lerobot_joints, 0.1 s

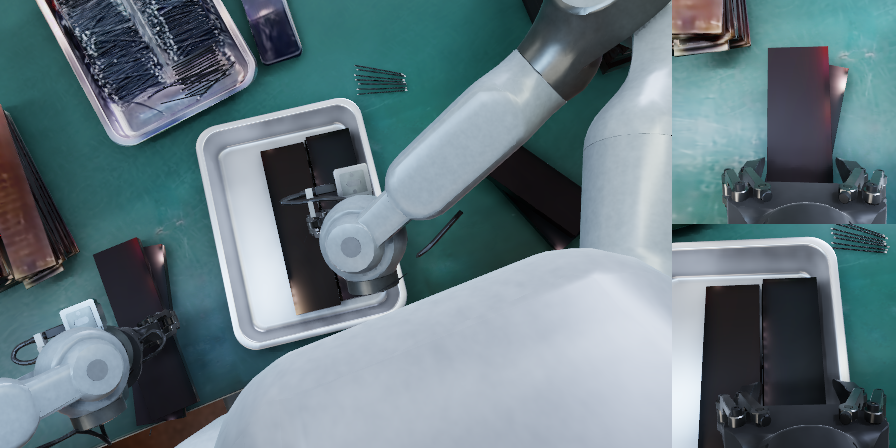R joints -155 -60 80 127 146 32 66, 290 -100 47, 28 -5 -96, -14 -99 1, 83. L joints 145 22 -61 -132 -121 2 -52, 238 253 43, 22 0 -97, 2 -100 0, 81. Camera 119 -13 1048, 16 -6 -99, -36 -93 0
{"right_j1.pos": -155.2, "right_j2.pos": -59.5, "right_j3.pos": 79.8, "right_j4.pos": 127.2, "right_j5.pos": 145.7, "right_j6.pos": 31.6, "right_j7.pos": 65.8, "right_grip.pos": 92, "left_j1.pos": 145.1, "left_j2.pos": 21.8, "left_j3.pos": -60.7, "left_j4.pos": -132.2, "left_j5.pos": -120.7, "left_j6.pos": 1.9, "left_j7.pos": -51.9, "left_grip.pos": 91}

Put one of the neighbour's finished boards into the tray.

{"right_j1.pos": -148.5, "right_j2.pos": -54.2, "right_j3.pos": 81.0, "right_j4.pos": 133.5, "right_j5.pos": 147.6, "right_j6.pos": 27.6, "right_j7.pos": 67.5, "right_grip.pos": 84, "left_j1.pos": 145.2, "left_j2.pos": 22.0, "left_j3.pos": -60.7, "left_j4.pos": -132.4, "left_j5.pos": -120.7, "left_j6.pos": 1.5, "left_j7.pos": -52.5, "left_grip.pos": 64}
